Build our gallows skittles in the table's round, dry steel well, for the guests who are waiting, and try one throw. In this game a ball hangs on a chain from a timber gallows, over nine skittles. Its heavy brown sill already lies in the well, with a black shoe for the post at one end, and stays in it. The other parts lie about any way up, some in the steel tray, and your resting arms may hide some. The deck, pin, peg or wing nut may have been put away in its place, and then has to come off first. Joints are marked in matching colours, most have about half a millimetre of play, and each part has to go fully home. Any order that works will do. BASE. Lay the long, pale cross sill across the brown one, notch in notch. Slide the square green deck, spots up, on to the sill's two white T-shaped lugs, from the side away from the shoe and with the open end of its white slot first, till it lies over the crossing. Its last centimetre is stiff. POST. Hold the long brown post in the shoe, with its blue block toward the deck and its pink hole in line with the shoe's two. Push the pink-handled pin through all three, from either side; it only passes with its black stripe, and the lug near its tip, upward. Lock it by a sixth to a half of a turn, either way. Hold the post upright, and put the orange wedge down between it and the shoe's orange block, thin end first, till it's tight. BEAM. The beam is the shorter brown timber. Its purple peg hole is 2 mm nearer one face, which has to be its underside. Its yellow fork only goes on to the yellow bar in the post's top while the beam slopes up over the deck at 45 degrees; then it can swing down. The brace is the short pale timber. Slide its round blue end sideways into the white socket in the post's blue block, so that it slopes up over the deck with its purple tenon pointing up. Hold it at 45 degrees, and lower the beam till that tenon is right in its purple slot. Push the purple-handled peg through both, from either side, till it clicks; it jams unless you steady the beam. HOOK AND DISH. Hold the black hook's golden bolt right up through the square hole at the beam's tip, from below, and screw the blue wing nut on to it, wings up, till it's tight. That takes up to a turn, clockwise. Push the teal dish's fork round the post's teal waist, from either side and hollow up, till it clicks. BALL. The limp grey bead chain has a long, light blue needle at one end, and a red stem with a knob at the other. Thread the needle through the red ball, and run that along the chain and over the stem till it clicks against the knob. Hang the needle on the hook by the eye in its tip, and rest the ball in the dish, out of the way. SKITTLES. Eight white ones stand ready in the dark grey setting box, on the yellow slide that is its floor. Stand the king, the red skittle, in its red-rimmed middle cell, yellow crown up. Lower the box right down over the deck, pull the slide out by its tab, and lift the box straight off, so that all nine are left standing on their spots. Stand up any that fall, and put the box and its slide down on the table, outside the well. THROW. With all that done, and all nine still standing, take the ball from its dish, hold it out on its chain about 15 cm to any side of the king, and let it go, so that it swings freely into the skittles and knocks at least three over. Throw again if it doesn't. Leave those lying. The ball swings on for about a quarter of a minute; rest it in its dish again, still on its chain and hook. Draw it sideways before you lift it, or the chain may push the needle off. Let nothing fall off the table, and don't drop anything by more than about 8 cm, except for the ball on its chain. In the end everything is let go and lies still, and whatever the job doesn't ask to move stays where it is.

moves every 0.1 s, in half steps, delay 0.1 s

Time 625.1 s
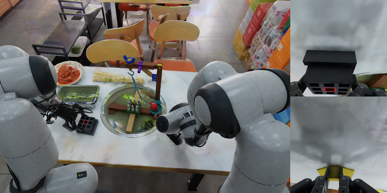C551 R567736387555572542439500579020e554584312 L417732383562578491517498599089e416585325

R500478498500500500516 L488450499
R494462494500500500509 L484434499
R491446491 L480420498
R489432487 L478410496
R491420481 L481424490
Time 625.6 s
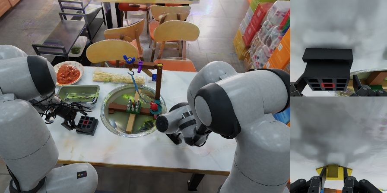C551 R565734388554572544438499579036e555583310 L416726385563578493516495599089e416584323

R494414473 L485440489494500502500
R523410466502512502500 L489458485492500501500
R551408464506524506500 L493468483492500501500
R561418463506526506500 L493472483492500501500
R571422463505528508500 L518454481493502508500
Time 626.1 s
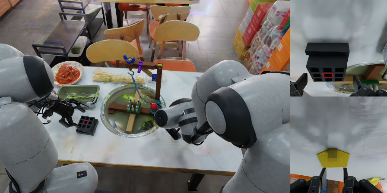C551 R569723389556571543446493584036e560578302 L415723385562578492516496599089e417581318

R571428461507530511500 L541438485499502512500
R571430461507530511500 L567426489503504516500
R553444462505524508500 L563440487505502514500
R551444462505524510500 L568446483507502517500
R553444460507528511500 L570452479507502519500
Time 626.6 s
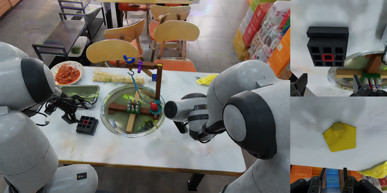C551 R579715388559571539458486590036e565575295 L423713385558581492519497598089e422577311

R561438461509532513500 L576452478508504523500
R547448462507526511500 L560462483507504519500
R547446460509526513500 L566460483509504519500
R549446458509528513500 L568462481508502521500
R556442456511532515500 L576460480510502523500
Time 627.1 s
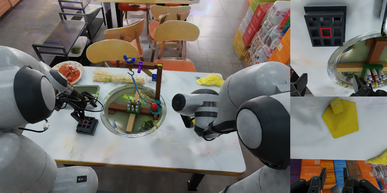C551 R590707388562571534474478594036e570573288 L437706382548587493522496597089e428573296

R541452459507524513500 L562468483509502519500
R543450457509526513500 L566466481511504519500
R544450455509528515500 L566468479510504521500
R552446456511532515500 L576468480510504523500
R537456459509524515500 L562474483509502519500
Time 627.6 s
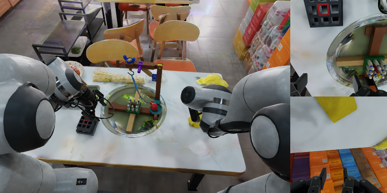C551 R599700387564571530489471595036e573572282 L449702380539592495525494597089e431571286

R539456459509524515500 L566474481511502519468
R539454457511526517500 L568476481512504521468
R548450456511530517500 L578476480512504525470
R533460458509524515500 L564480483511504519486
R533456460509526517500 L568480483512504521500
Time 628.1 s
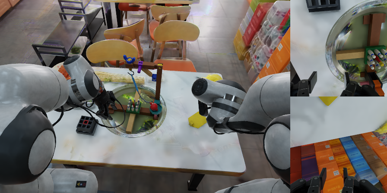C551 R609692385564572526504464593036e576571275 L463698377527596498529493595057e435571278

R535456461511526517500 L568484483514504521500
R543450461513530517500 L580486482514504525500
R533458466511524515500 L563488485513504519500
R535456469511524517500 L567488485512504521500
R535454469511526517500 L569490489514506523500
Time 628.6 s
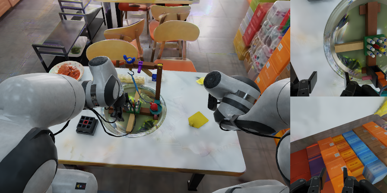C551 R618685382564573521519458589036e579571269 L476697374515599503533492594057e438572273

R543450469513530519500 L581490490516506527500
R528460472511524517500 L571490496513506519500
R532458472511524517500 L576492500512506521500
R535456469513526517500 L580496506512506525500
R541452469513530519500 L588502509514506527500
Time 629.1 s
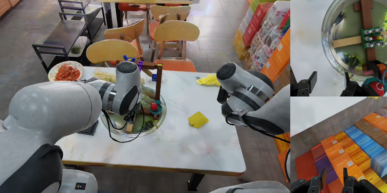C551 R629677380564575516536452580036e580572263 L489696371496599513539490592057e443572274

R549444468516532521500 L599508514512508529500
R553440466518534522500 L603512518510510529500
R543446469516530521500 L591514521506508525500
R543446467516532521500 L588512527504506522500
R543446467516534521500 L584512533504506524500
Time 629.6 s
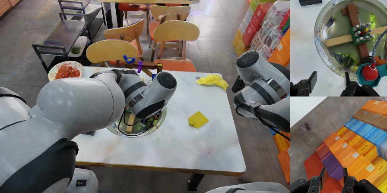C551 R640668377562578512552448567036e581572260 L502697372478595523546489588057e447573283

R536454471514530521500 L576510530502504520500
R540450471516530521500 L577508536502504522500
R543450469518532522500 L577506542504506526500
R534454471516530521500 L569504538504504524500
R538452471516530521500 L567500539504506524500
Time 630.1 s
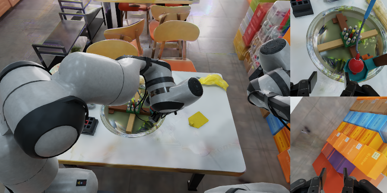C551 R653659373559580507568446550036e582573257 L511696379461586532552492585057e448576304

R538450471518532524500 L557492547506506529500
R532456474516528521500 L543490545508506527500
R532456474516526521500 L531482545508504527500
R526462478516524521500 L521482540508504525500
R520468479514522521500e499502492 L513480537508504523500
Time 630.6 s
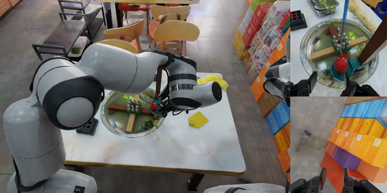C551 R663650369555583504578446531036e582573257 L516693386448576539557497582057e454583318

R513472483513520519500e498500494 L511480533507504519500
R505482488509514517500 L510488525503504514500
R494492496505508512500 L508502521499504508500
R484502501503504512500 L505514516498502506500
R480508502501502512500 L503520516
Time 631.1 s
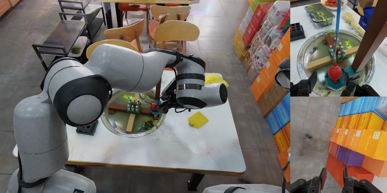C551 R668645367553585504583447521036e582573256 L515690390443570542558498582057e457586321

R480508502501500512500 L503522514
R480506502501500512500 L503524514
R480506502501500512500 L505524512
R484504501501498508500 L507522513
R488502501500498506500 L511518509
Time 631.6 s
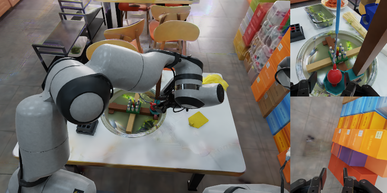C551 R667646367550587504585450518036e582573256 L513693392441569541557500582057e457587322

R492500501 L513514507
R494500502 L516512505
L516510505
L516510505
L512508505
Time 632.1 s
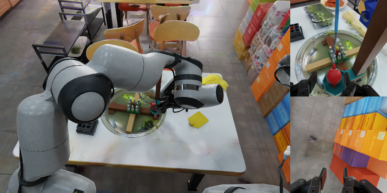C551 R665646367549587504585452520036e582573256 L514694392441569542558500582057e457587323

L508504505
L502502502
L500498502
L498496500
L498496500
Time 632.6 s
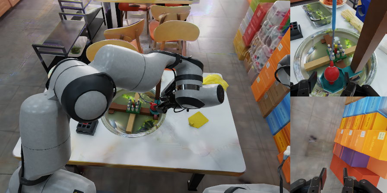C551 R666646367548587504585452520036e582573256 L515695393442570541558500581057e458588324

L498496498
L496496498
L496496498
L496496498
L496496498
L496496498
L496496498
L496496498
L496496498
L496496498
L496496498
L496496498
L496498498
L496500498
L496500498
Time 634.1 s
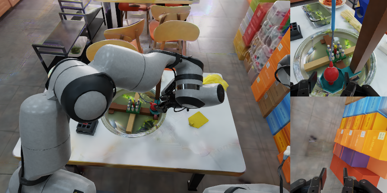C551 R666646367548587504585452520036e582573256 L515695393442570542558500581057e458588324

L496502498
hold
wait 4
L492514503
L483526507500500498500
L479536510
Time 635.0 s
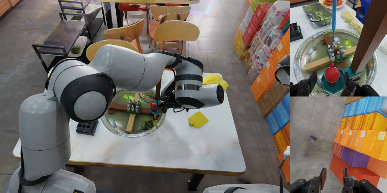C551 R666646367548587504585452520036e582573256 L513695393441569541558501581057e458588324

L481540515
L487538515
L493532515
L501524514
L505524512504502496500
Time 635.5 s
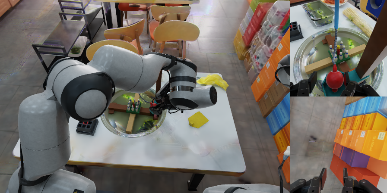C551 R666646367548587504585452520036e582573256 L509701394441570540558503581057e457588325

L505524512504502496500
L505528514504502496500
L503530514504500496500
L505528514504500496500
L507526513504500496500
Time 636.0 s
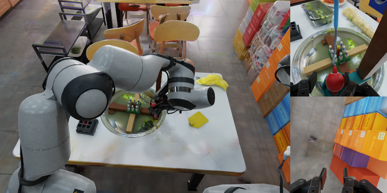C551 R666646367548587504585452520036e582573256 L508702395441570540559503581057e457588325

L511524511504500494500
L513522509504500494500
L513520509504500494500
L513520509504500496500
L513518509504500496500
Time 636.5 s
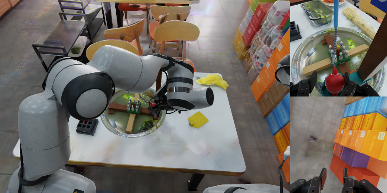C551 R666646367548587504585452520036e582573256 L508703395442570541559502581057e457588326

L512518505
L510516503
L508510501
L506504502
L506498502
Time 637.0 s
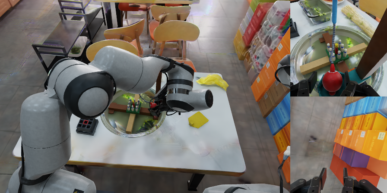C551 R666646367548587504585452520036e582573256 L508706396442570542559500581057e457590327

L506494502
L504494502
L504496500
hold
hold
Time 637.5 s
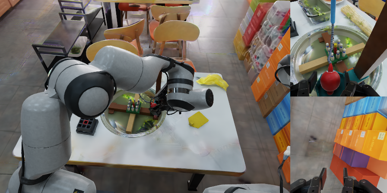C551 R666646367548587504585452520036e582573256 L509705396443570542559499581057e457590327

hold
hold
hold
hold
hold
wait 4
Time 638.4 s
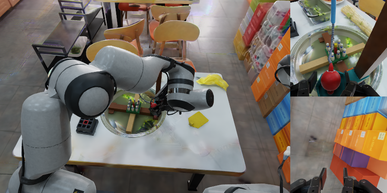C551 R666646367548587504585452520036e582573256 L509705396442570542559500581057e457590327

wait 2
L498500500500500500460
L498500500500500500460
L498500500500500500460
L498500500500500500460
L498500500500500500460
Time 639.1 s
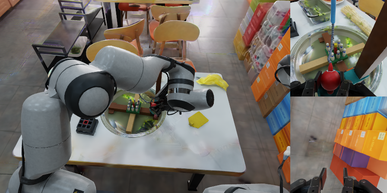C551 R666646367548587504585452520036e582573256 L509705396442570542559500581039e457590327

L498500500500500500460
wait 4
L498490500
L498480500
L498468500
L498458500
L498452498
L496450496
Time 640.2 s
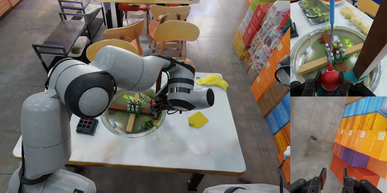C551 R666646367548587504585452520036e582573256 L510703397443570542559500581039e456589326

L475448490498516498490
L453450484498532496490
L430460472496544494490
L407466461498550496490
L396480448500554498490
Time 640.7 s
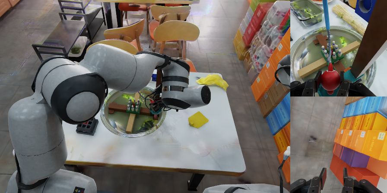C551 R666646367548587504585452520036e582573256 L507700396454574548573501568039e452582316

L397496438502554500490
L413512437504550500490
L430520446506542500490
L447522458506536500490
L466514475504524500490
